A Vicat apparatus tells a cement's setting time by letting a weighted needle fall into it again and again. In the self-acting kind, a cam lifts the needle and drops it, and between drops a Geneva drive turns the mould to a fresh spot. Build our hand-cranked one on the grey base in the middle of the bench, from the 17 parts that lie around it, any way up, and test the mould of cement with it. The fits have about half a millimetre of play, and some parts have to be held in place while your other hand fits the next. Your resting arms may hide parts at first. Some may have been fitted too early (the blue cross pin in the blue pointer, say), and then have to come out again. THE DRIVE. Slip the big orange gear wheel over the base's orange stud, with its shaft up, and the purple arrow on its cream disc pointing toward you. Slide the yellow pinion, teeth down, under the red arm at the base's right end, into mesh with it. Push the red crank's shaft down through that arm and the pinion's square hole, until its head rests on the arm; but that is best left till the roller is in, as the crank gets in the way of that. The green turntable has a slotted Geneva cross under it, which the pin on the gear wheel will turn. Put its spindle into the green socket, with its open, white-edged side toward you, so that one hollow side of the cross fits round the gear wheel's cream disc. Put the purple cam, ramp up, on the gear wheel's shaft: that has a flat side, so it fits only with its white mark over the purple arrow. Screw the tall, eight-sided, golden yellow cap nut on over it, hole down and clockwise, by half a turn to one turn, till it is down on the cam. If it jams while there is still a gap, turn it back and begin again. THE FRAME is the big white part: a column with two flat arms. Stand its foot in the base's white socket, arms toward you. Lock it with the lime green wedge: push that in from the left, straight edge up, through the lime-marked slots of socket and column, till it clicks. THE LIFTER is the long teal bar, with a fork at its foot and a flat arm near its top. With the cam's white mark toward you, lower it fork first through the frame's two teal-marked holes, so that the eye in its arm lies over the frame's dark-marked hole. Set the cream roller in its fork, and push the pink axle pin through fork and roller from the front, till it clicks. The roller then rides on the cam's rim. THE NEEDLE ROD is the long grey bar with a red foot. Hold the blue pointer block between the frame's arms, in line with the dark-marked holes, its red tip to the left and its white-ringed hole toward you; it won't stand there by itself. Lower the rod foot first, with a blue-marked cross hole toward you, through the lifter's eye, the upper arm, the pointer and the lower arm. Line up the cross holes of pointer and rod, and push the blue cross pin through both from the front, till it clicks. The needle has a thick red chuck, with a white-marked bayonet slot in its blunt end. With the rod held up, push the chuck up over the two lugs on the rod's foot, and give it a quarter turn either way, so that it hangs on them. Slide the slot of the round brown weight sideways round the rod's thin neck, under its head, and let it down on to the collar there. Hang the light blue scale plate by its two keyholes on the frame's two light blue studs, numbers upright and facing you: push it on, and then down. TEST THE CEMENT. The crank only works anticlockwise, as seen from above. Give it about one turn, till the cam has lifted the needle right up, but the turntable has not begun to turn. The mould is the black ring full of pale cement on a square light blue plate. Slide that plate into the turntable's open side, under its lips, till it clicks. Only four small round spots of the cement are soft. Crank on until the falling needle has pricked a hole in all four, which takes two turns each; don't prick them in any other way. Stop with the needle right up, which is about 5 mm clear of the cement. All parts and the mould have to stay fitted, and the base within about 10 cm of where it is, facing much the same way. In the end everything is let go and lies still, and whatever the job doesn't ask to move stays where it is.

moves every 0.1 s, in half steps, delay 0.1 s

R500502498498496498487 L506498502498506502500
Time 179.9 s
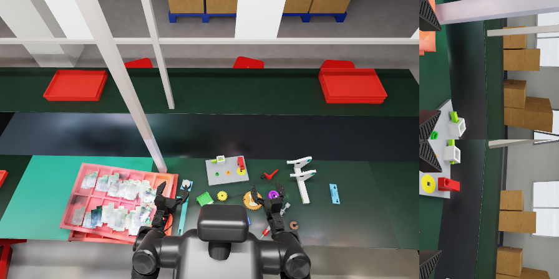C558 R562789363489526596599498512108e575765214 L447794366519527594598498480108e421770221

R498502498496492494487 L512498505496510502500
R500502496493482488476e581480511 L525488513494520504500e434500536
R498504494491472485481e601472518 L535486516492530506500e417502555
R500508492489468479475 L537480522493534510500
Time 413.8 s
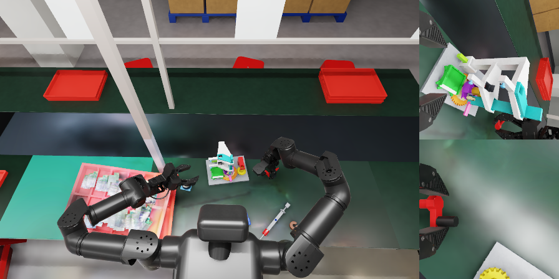C558 R575818382509599494438510578048e607703323 L471789375567553553562501421069e369723287

R474490498506528526490
R474490498508528526490
R476490497508528526490
R476490495506528526490
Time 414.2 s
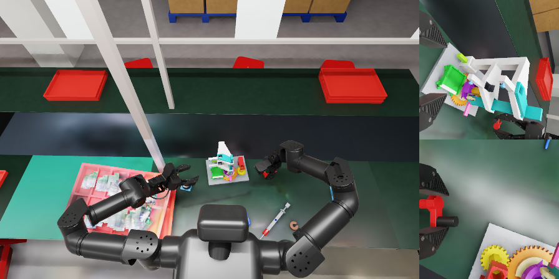C558 R569816381488599500457495590048e614705316 L471789375567553553562501421069e369723287

R476490497506528526490
R478488497506528526490
R480486497506528526490
R482484501508528526490
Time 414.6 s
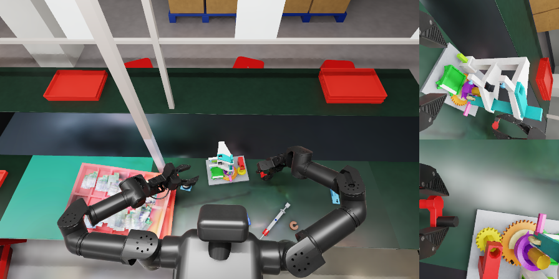C558 R564813381471595508478485596048e621707309 L471789375567553553562501421069e369723287

R482484501508528526490
R484482501508528526490
R486480503508528526490
R488476505508528526490
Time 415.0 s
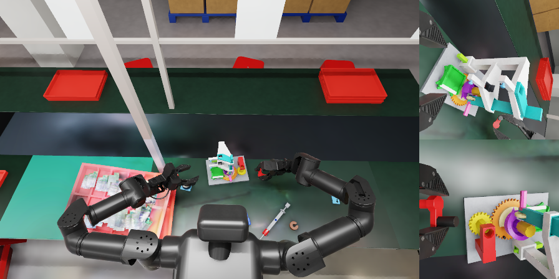C558 R561810382457588521501477597048e626710300 L471789375567553553562501421069e369723287

R488474507508528526490
R490472509508528526490
R490472509507528524490
R493470510507528524490
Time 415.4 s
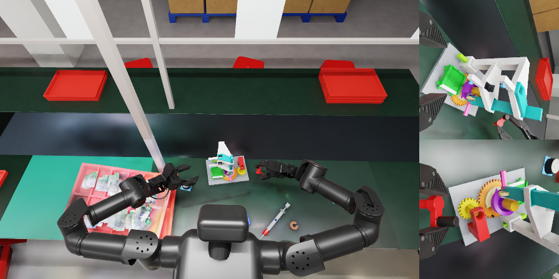C558 R559805384448578534523474594048e629713293 L471789375567553553562501421069e369723287

R493468510508528526490
R497468510508528526490
R497468510507528524490
R495466510509528523490
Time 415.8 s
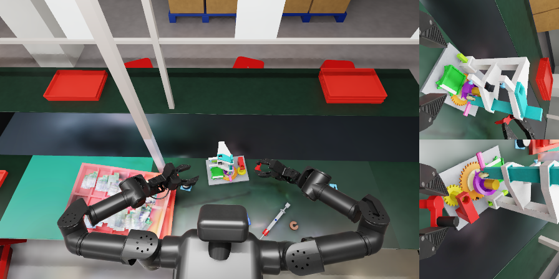C558 R558798387444566550546475585048e632715285 L471789375567553553562501421069e369723287

R493466510510526525490
R494472508508526526490
R494474508507528524490
R490476507507528524490
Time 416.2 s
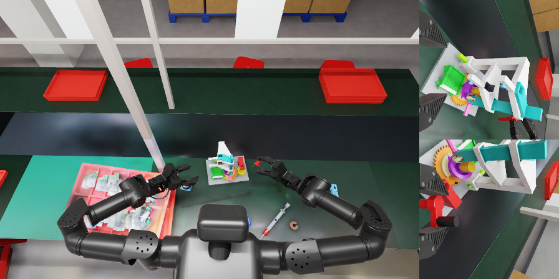C558 R557789390446550568569480569048e633717281 L471789375567553553562501421069e369723287

R486478507507526524490
R480486507509526523490
R474488508509526523490
R462504502507526522490
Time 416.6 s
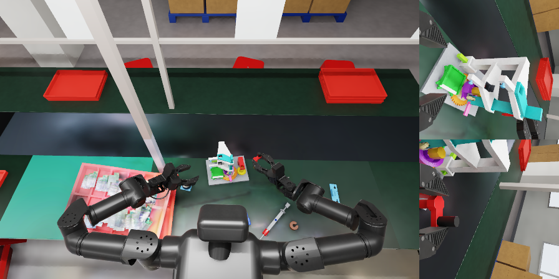C558 R555783394455534582585488551048e632719284 L471789375567553553562501421069e369723287

R456510503509526519490
R462516496505512512490
R472518496502508506490
R480510503504510506490
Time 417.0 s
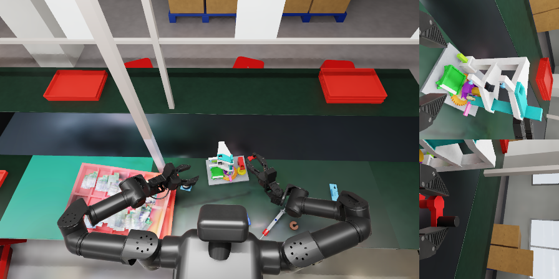C558 R548784395465524590593496537048e627722296 L471789375567553553562501421069e369723287

R472512500502506506490
R482512501502508504490
R482508501504506504490
R482506501502504504490
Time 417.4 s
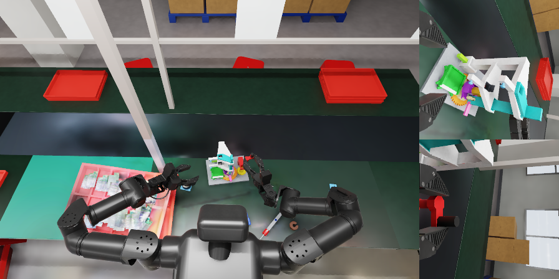C558 R545785395470521593595498531048e623726303 L471789375567553553562501421069e369723287

R486508501502506502490
R486506503504506504490
R488506501
R494504500
